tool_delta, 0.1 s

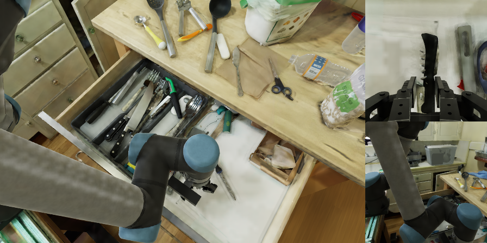R 43 748 165, 0 100 0, -81 0 58, 23. Camera 612, 0 89 45, 100 -1 0

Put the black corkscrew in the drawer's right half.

R514483508500500500478
